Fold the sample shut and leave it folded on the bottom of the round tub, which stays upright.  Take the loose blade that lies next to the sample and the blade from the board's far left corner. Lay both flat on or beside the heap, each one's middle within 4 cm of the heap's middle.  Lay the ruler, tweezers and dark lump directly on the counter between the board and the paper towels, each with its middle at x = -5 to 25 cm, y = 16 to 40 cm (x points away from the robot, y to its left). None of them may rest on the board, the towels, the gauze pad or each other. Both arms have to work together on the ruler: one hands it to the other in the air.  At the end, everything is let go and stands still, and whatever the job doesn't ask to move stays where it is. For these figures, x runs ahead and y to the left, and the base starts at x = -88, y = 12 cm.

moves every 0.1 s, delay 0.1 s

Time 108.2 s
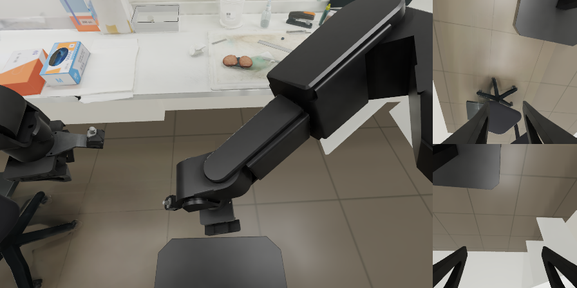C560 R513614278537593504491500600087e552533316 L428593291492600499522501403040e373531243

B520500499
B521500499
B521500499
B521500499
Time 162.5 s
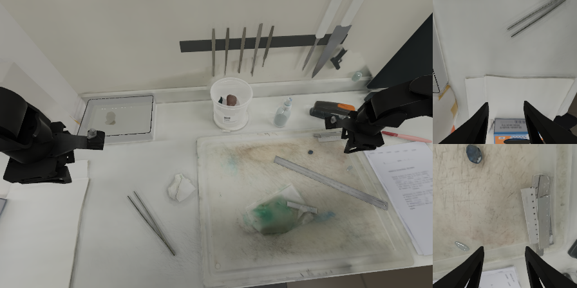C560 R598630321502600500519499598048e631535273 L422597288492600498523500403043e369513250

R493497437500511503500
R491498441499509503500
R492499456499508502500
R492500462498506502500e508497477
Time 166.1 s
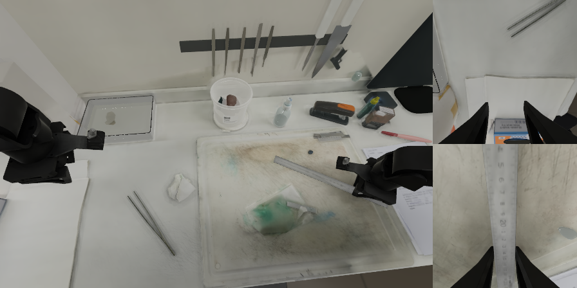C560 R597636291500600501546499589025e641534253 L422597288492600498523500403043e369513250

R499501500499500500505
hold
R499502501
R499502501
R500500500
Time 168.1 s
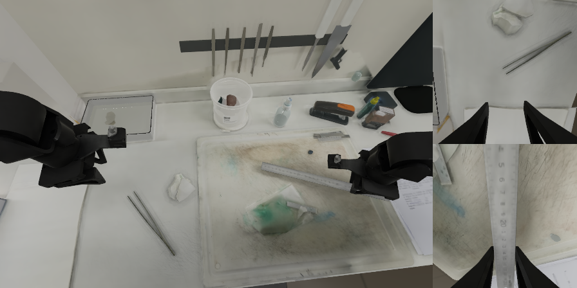C560 R584623289504600497529501596024e639534258 L443597288517599505522501402043e371516257

R418482504503481504490 L561510484501507481500
R421485502502482504490 L559513486501507482500e516536528
R429489501501484504490 L551518488499506484500e516539524
R434491501501485504490 L545520490499504485500
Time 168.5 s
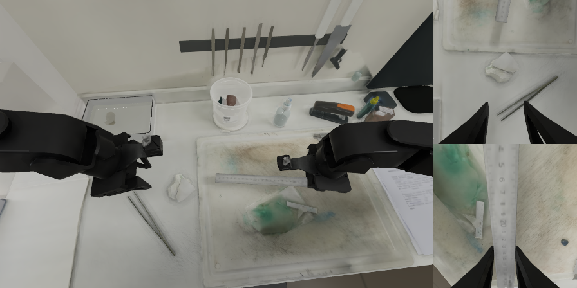C560 R553617291502600500506500600024e627546275 L466600286542590508515501401043e376525267

R450494500501489502490 L531520497500502490500
R459496501501491501490 L523520499499502492500
R476497502501495500490e476491527 L515516500499501495500
R484498504501498501490e482482524 L509514499499500498500
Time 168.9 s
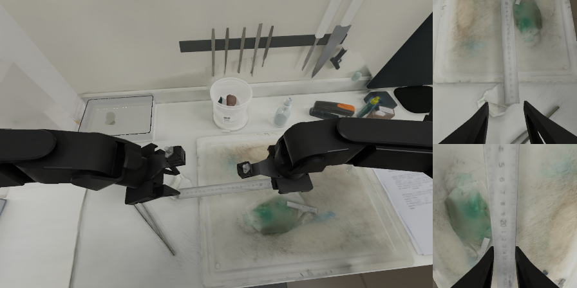C560 R533616289499600500491500600024e613553288 L478606285556582507511501401043e380534273

R497497505 L505509498
L503507497
L502505497
L502505497
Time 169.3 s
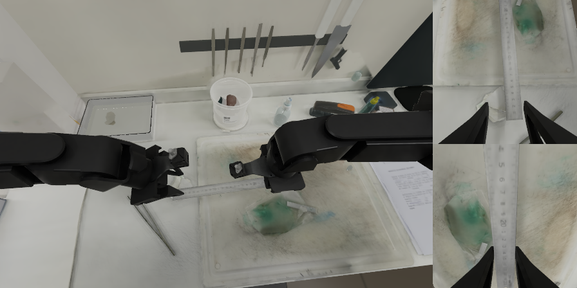C560 R531616290500600501489499599024e608549294 L479607286557582508511501401043e381536274

L502505497
L503505497
L502504498
L501502499
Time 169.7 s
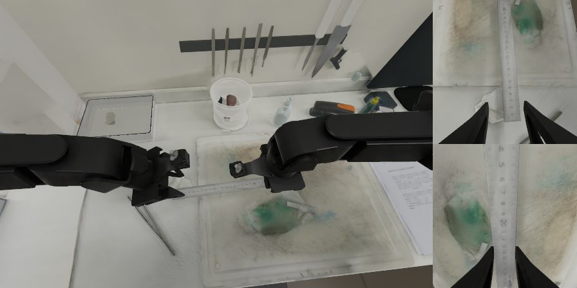C560 R531616290500600501489499599024e608549294 L480608285557582507511500401043e381537274

hold
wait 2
L504506500
L507512499500498500500
L513522496499496500500
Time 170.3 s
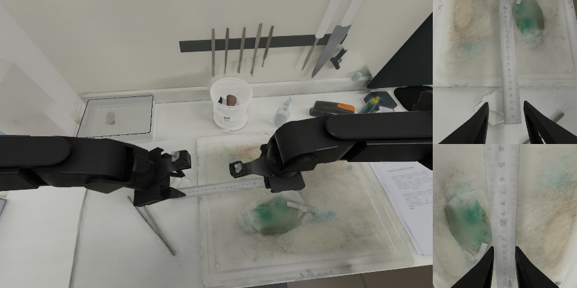C560 R531616290500600501489499599024e608549294 L480609285557582507511501401043e382538275

L515528493498496500500
L512524492498498500500
L507517494499499501500
L501508497
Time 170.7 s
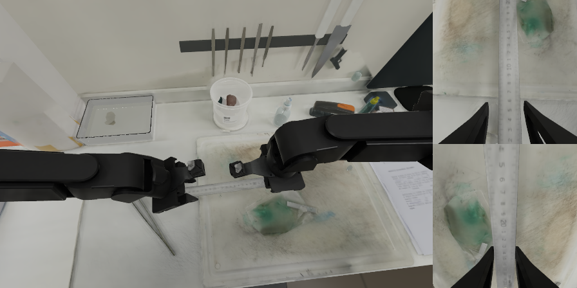C560 R531616290500600501489499599024e608549294 L486618285558581511517501401043e387547278

L500504497
L499502496
L499502497
L499501498499500500460
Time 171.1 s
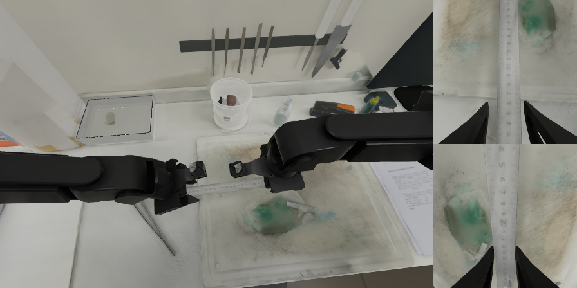C560 R531616290500600501489499599024e608549294 L486619285557581511518501402043e388548279

L500500499499500500460
L499500499499500501471
L500500500500500500475
L500500500500500500475
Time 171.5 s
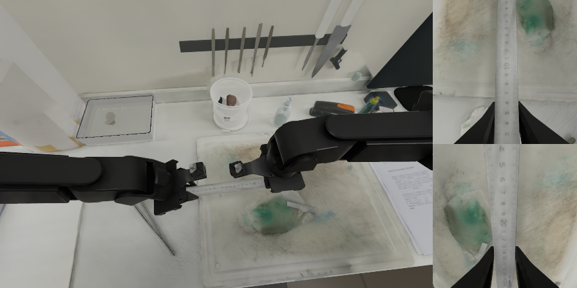C560 R531616290500600501489499599024e608549294 L486619284557581510517501401025e388548279

L500500500500500500475
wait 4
R500499500500500500527
R500499500500500500527
R500500500500500500519
hold
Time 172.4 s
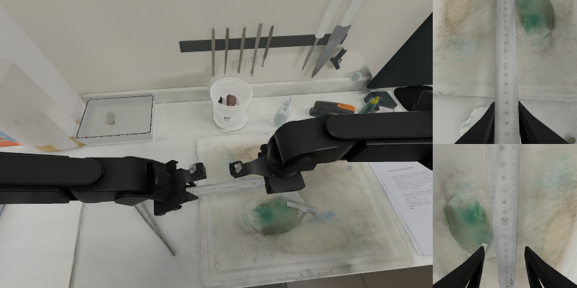C560 R531616290500600501489499599048e608549294 L486620284557582510517500401025e388548279

hold
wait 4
R500497500 L494500499
R500495500500501500500 L488501498
R501490499500503500500e498482508 L472502495500498501490
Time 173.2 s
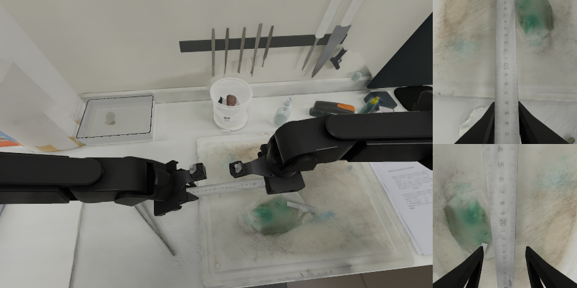C560 R531616290500600501490499599049e608549294 L486619284558581510517500401025e387548277

R502484498500504500500e499475510 L457504491500496502490
R509484498501503499500 L454503485500484502490
R512490492499505500500 L461500479499475501490
R521497488499507500489e516484491 L469498463496474498490
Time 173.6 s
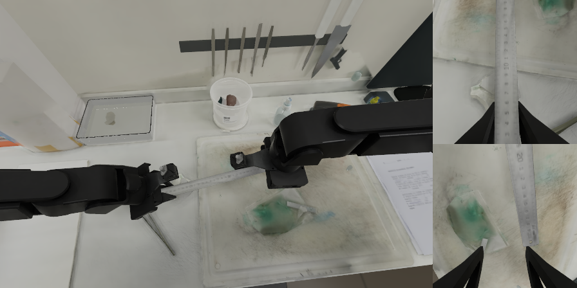C560 R531611292499600502495498600049e608543296 L472621285554582520529504404025e379543269

R524500486499507500489e518483489 L472495464498474497490e481505455
R530503485500507498494 L470495464497473498490e484505458
R530507486500509500500 L470494467497472498490
R527515485499509500500 L472492472499473499490
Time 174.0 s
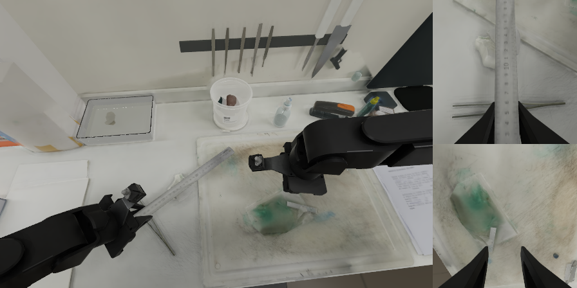C560 R541611288499600502509499600037e616539291 L456622272541582541569502428025e372546250

R524522484498510499500e514503483 L473494471499473499490
R516526487498509499500e506507491 L475500470498473498490
R514527491499508498500 L474505471497473498490
R511527493498507499500 L475510478499473498490
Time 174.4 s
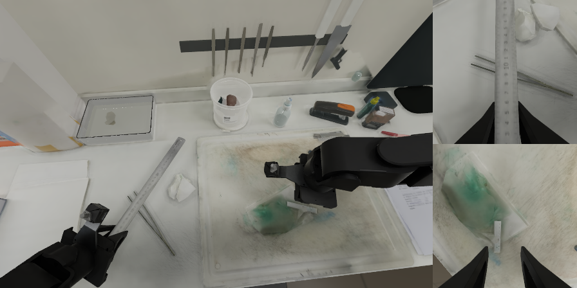C560 R548619284498600502521499598037e621540285 L443622262520582554593502463025e371551241

R511525495498507498500 L477514482499473498490
R511520499499506498500 L483516488500476499490
R508517497499504499500 L484516493501479500490e503516463
R508513497499503498500 L487518496501485500490e503512469
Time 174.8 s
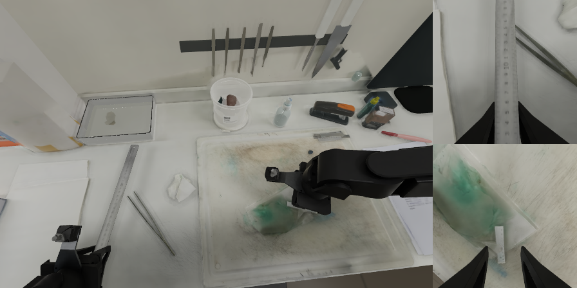C560 R550626283498600500529500596037e622544283 L434628255501582557600499499025e371556230

R507510497 L488519494500490501490
R505506499 L492516498501495502490
R504504499 L495513499
R503503499 L498509497
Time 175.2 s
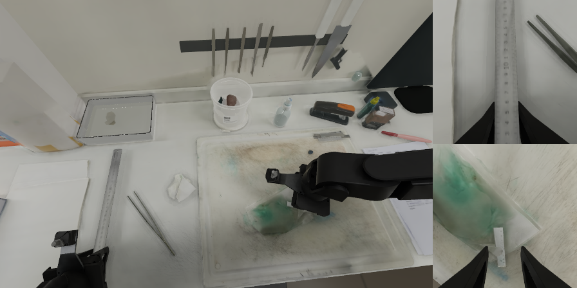C560 R551628282499600500531500595037e622545283 L431634254494581558599500511025e372560223

R503503498 L497504498
R503503498 L499501499499500500518
R503503498 L500501499499500500518
R502502500 L499500499500500500516
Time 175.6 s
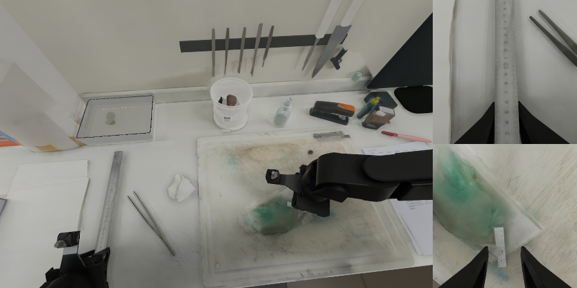C560 R551629282499600500531501595037e622546283 L430635254493581558599500511032e373560222

hold
L499501499
L499501498
L499500499
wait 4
R501505497501498500500
R502509495501497501500
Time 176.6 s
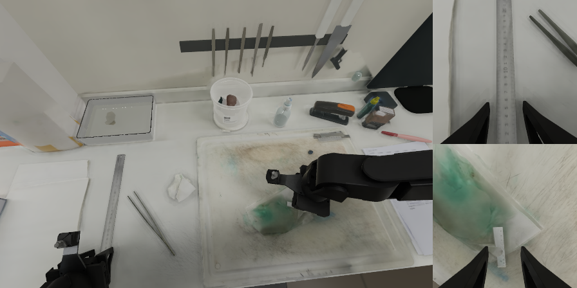C560 R552630282500600500530500595037e622546283 L431635254494581558599500511040e373560222

R503511492499497500500
R504509496500497499500
R501508499
R500508499
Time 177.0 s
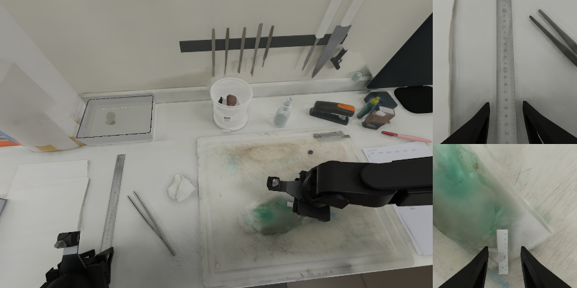C560 R553633281499600501527499596037e622547282 L431635254494581558599500511040e373560222

R498508500
R498507500
R497507500
R497505500
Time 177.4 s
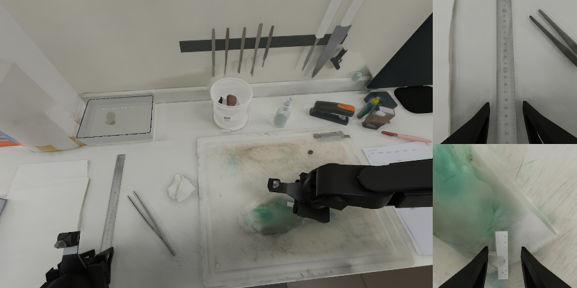C560 R554635280500600501527499596037e622548282 L431635254494581558599500511040e373560222

R497504500
R497502500
R497501500
R497500500
R497499500
R496497500499499500471
R496496500500499501471
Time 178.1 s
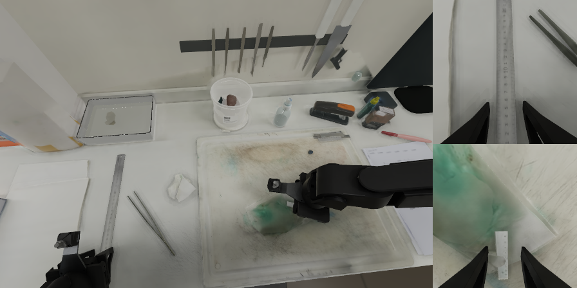C560 R554636280500600501527499596037e622548282 L431635254494581558599500511040e373560222

R496497502501499501483e500501499
R496497501
R495498500
R496498500
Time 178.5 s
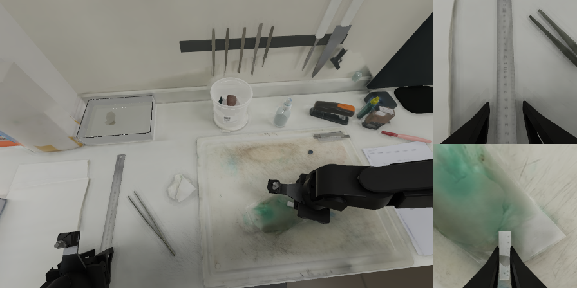C560 R554635280500600500526499597012e622548281 L431635254494581558599500511040e373560222

R496498499
R496498500
R497499500
hold
R500500500
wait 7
R500493501500499500500 L500494500
R501486501500498500500 L500488500
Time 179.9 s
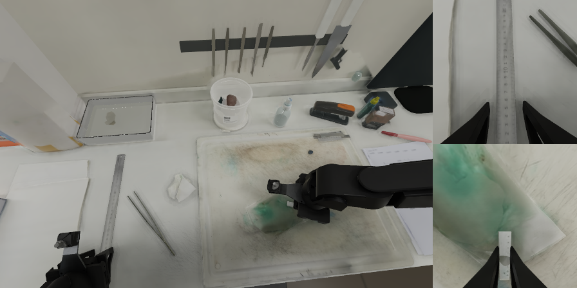C560 R554635280500600500526500597012e622549281 L431635254494581558599500511040e373560222

R508480512500496500500 L501473504500501500500
R516477525501495500500 L500461509499503500500
R532481546503495500500 L501461519497513502500
R542488556503494499500 L501465528495522504500
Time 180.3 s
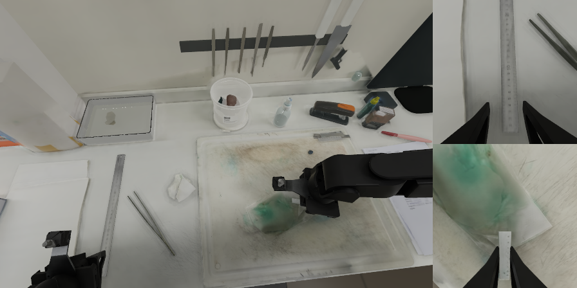C560 R556629282498600497514503599012e624542281 L430628253494585553600503507040e371555225

R554494568504496496500 L496471531493525507500
R554497570503495497500 L494474528492526508500
R554498570503495497500e501485502 L493476529492525508500e491449504
R555499570504496496500e497491506 L489476532494524509500e492452492
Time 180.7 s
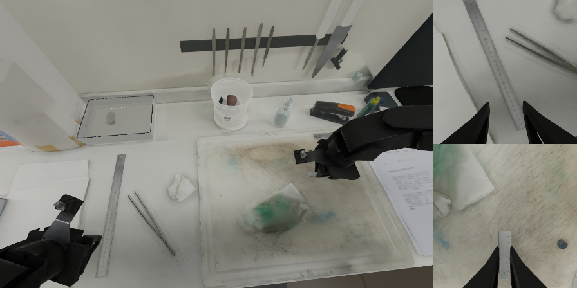C560 R569628300497600496501504600012e627531280 L430619260504591541596507474040e367540238

R546502562503498498500 L485477537496522510500
R539504556503497498500 L485475545498523510500
R527506544503497498500 L486475544498523510500
R521508533503499498500 L485476543497522510500
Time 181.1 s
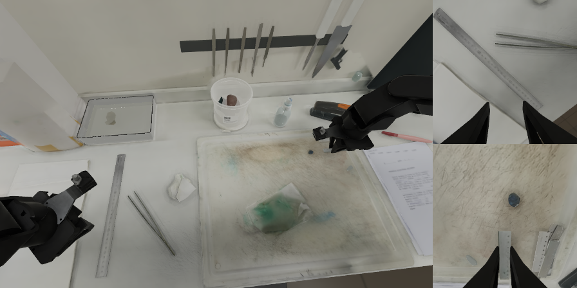C560 R588631322499600497490503599012e625529284 L429610268507598519574508433040e365524235

R511508520 L487476542496522509500
R505509510 L488476544496522508500
R500506504 L493479542497520506500
R499504501 L494481540498517506500
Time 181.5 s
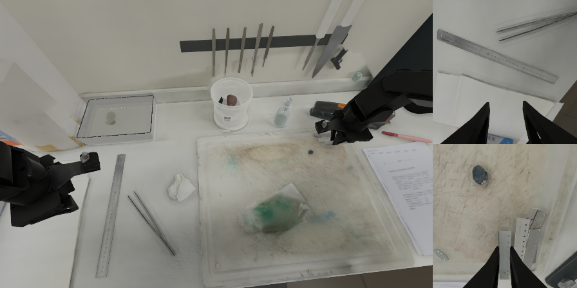C560 R592633329500600500489500599012e622530287 L424603277499600504545503411040e365521236

R499501503500500500515 L494484531498513505500
R499500503500500500515 L496485529500511504500
R500500503500500499510 L497489521500507503500
R500500502 L499491519502504501500
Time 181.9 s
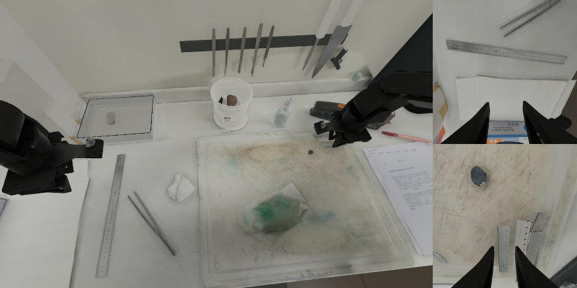C560 R592634329500600500489500599024e621531287 L422599284493600497526498404040e366524242

R499499502 L500493512
R500499502 L499493511
R500499502 L500494509
L500494509
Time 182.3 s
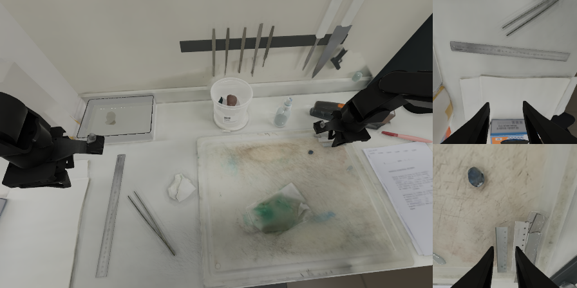C560 R591634329500600500489500599025e621531287 L422598286492600496523498403040e366524244

L500494509
L500494509
L500496507
L501498504
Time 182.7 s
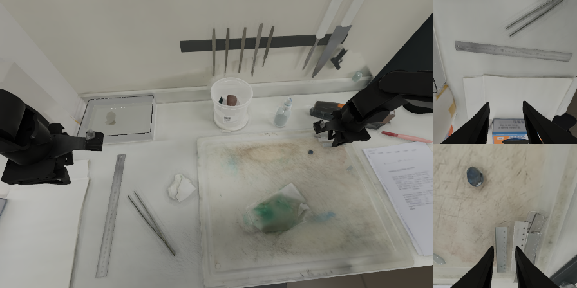C560 R592634329500600500489500599025e621531288 L422597288492600498523499403040e366524244

L501499502
hold
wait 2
R499494499
R499489499500501500500
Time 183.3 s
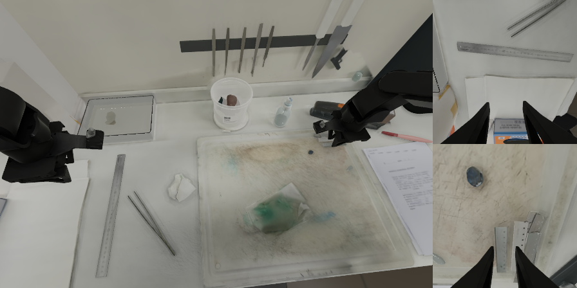C560 R591634329500600500489500599025e621531288 L422596288492600498523500403040e367524245

R489484497501503501500
R480481494501503501500
R468487486501502502515
R461491485501503502515
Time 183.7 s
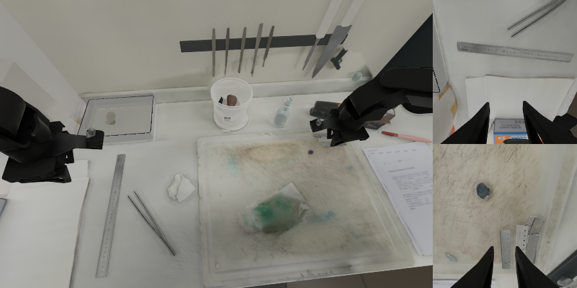C560 R588631328503600499493502600025e621530287 L422596289492600498523500403040e367524245

R462498482500501503509
R467504484500500503500
R475507485
R480505488498499502500
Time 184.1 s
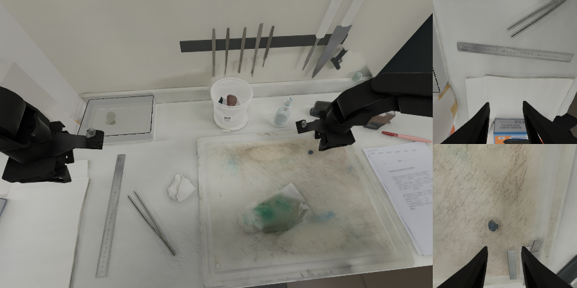C560 R576630324502600502498499600039e621531287 L422596289492600498523500403040e367524245

R489501494
R494501495e502506497
R495501495e502505497
R496501495
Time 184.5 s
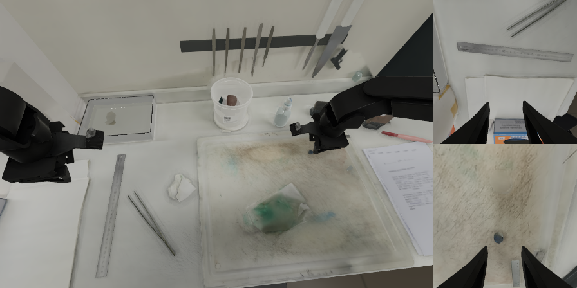C560 R573630323502600501498499600039e620533288 L422596289492600498523500403040e367524245

R498500496
R498500496
R499500497
R500500498
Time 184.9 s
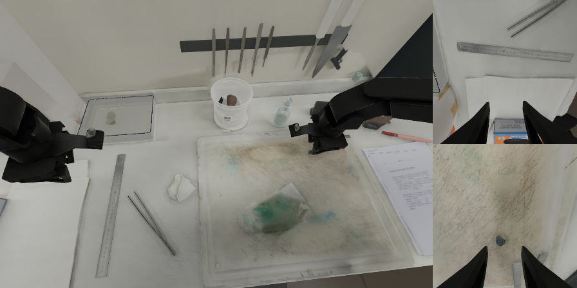C560 R572630322501600501498499600039e620533288 L422596289492600498523500403040e367524245

hold
hold
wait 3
R502504498
R504508496
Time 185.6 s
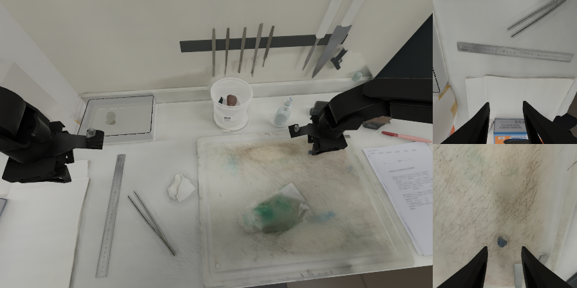C560 R572631322500600500498500600039e620534288 L422596289492600498523500403040e367524245

R507511495
R509510497
R510508499
R509509500
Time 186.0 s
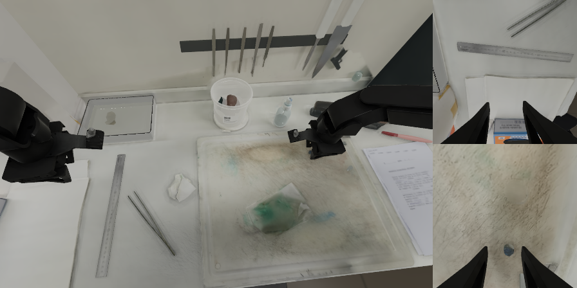C560 R572634320499600500496500600039e620535287 L422596289492600498523500403040e367524245

R509510502
R509510502
R507509503
R506509503
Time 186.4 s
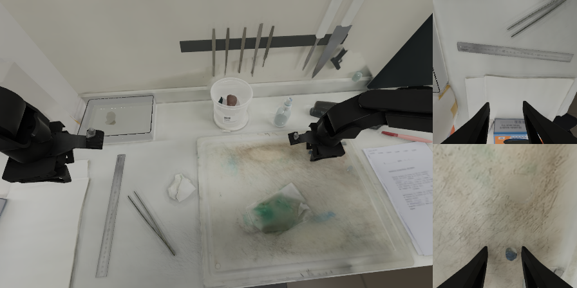C560 R572636319498600500497500600039e620537287 L422596289492600498523500403040e367524245

R506506503
R507504503
R507503503
R506501503
R506501503
R506500503
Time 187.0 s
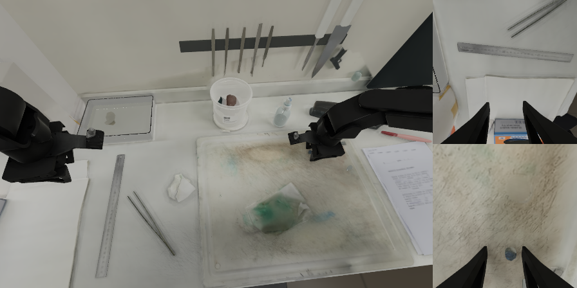C560 R572636320498600500497500600040e620537287 L422596289492600498523500403040e367524245

R505500503500500499468
R505501503500500499468
R505501503500501499482
R506500504
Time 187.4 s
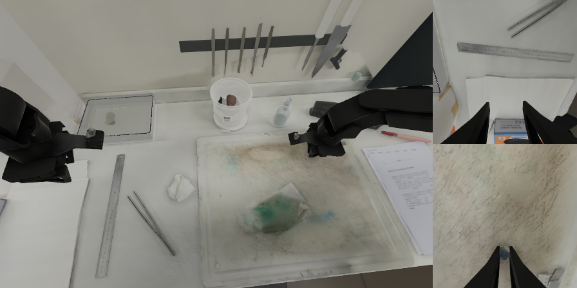C560 R573636319498600500496500600011e620537287 L422596289492600498523500403040e367524245

R506500504
R505501503
R505501503
R505500503
R505499503
R505499503
R500500500500500500500
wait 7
R500493500
R500487500500501502500
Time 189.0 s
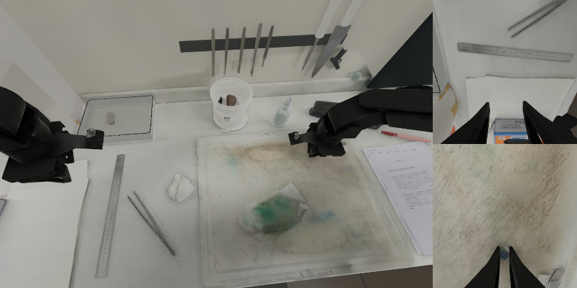C560 R573636319499600499496500600010e620536287 L422596289492600498523500403040e367524245

R486480495501501505500
R477475490502502505500
R455475478501501508500
R440475474502500510500
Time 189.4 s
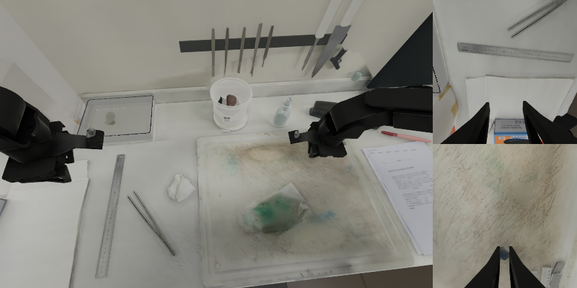C560 R569631316496600500501500600010e622535286 L422596289492600498523500403040e367524245

R432477467501499512500
R428482460499499512500
R424486458499498512500e485533507
R422486458500498512500e479539508
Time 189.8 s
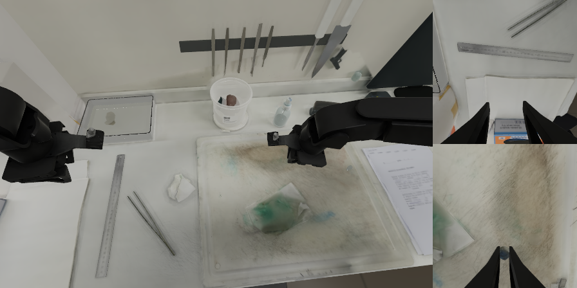C560 R547624307485599504508497600010e620540286 L422596289492600498523500403040e367524245

R425490459500499512500
R426491460501498512500
R427493461501499512500
R427494459500499512500
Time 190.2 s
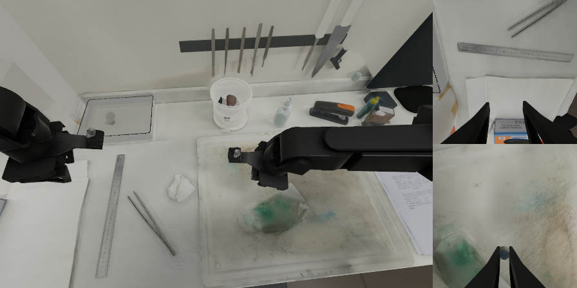C560 R520622294473596507513496599010e608555290 L422596289492600498523500403040e367524245

R428494459500499512500
R429494460500500511500e446553496
R431496460499500511500e443552490
R430496460498501512500
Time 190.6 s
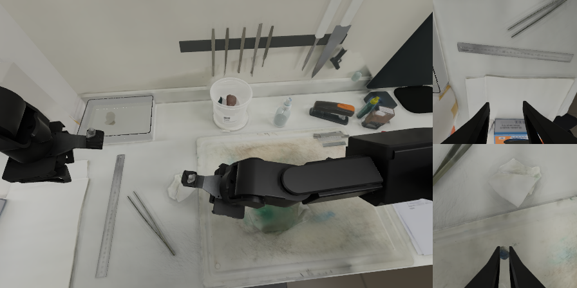C560 R493621280460591510515496599010e588573292 L422596289492600498523500403040e367524245

R435497468500502509500
R437500468500502508500
R446506469500501507500
R455511474500501506500
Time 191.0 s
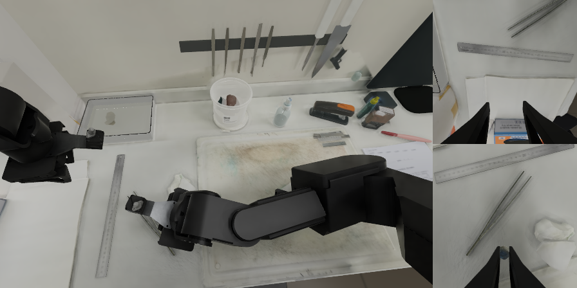C560 R468619267448584512520498598010e566588286 L422596289492600498523500403040e367524245

R462522481500503505500
R464530481500503505500
R473532484500502503500
R482530489500501501500
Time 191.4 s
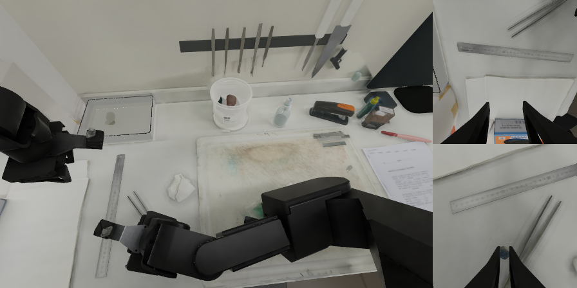C560 R453627259441579514523500597010e554596278 L422596289492600498523500403040e367524245

R491522496e496510484
R496516497e500508487
R498507497
R498501503
